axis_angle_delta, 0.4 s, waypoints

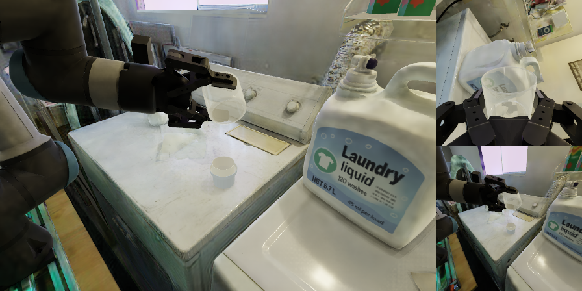R 397 -344 282, 72 -67 -19, -9 -36 93, 60. Camera 153 -600 421, 56 63 -54, 73 -68 -4

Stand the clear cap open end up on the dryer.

position: -4.3 5.3 -12.8; rotation: 0.82 -0.57 -0.01 43.5; gripper: 2.0
